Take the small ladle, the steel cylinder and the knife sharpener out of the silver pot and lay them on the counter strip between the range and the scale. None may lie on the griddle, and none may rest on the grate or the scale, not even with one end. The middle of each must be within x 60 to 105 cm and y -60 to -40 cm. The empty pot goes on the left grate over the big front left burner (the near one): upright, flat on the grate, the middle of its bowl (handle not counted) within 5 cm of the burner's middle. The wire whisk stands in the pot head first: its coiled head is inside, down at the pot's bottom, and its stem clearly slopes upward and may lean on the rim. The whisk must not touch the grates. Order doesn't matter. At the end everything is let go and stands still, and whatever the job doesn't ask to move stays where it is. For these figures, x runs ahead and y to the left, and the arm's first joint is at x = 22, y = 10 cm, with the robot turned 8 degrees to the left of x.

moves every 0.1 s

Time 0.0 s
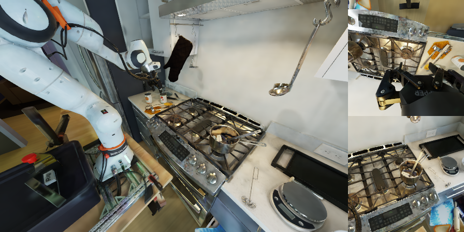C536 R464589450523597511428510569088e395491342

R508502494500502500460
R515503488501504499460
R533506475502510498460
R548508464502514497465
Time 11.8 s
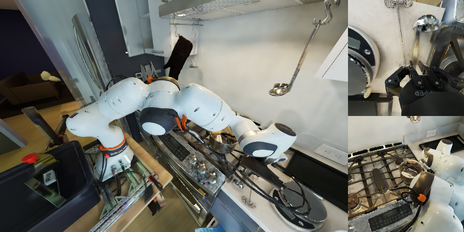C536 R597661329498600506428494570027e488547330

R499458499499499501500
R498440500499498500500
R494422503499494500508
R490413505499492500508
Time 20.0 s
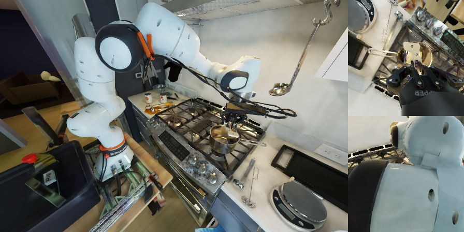C536 R575609365500600498404501528020e462505345

R512495429502491499490
R516499421502490499490
R520501420502489498490
R523501421502489498490
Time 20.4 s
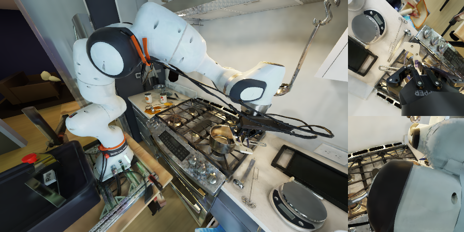C536 R578611340500600498402500520020e464508338

R525500421502489497490
R526500421502488497490
R527499420502488497490
R527499419501488498490
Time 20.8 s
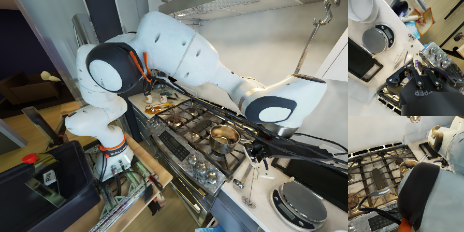C536 R584615314502600499401502511020e469515330

R528503420501488498490
R529507421500488497490
R527522433500490497490
R524536444500491497490
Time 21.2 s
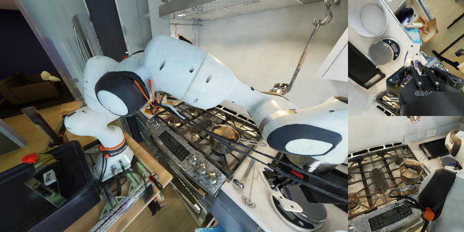C536 R590621292502600500400502501020e475526321

R519553463501492498490
R517565477501493497490
R516565487500494496490
R516561491499495495490
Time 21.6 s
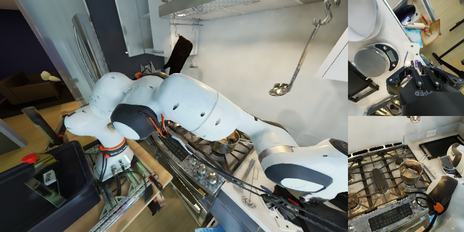C536 R591645286500600502400500496020e481540317

R515545492499496495490
R516532493498497495490
R516518492498497495490
R516509492498498494490
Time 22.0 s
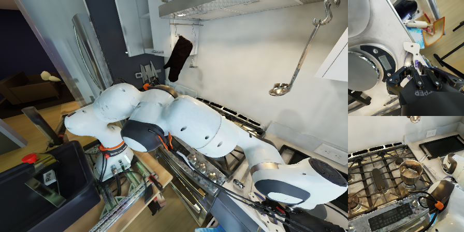C536 R591661286500600502400500495020e484550315

R515503492498498494490
R514501492498498495490
R512499493498498495490
R511499493498498496490
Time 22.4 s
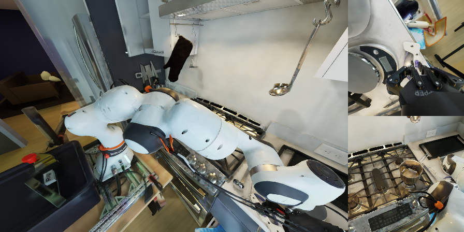C536 R592662286501600502400501495020e484552316

R510499493498498496490
R509499494499498496490
R509499494499498496514
R509498494499498496511
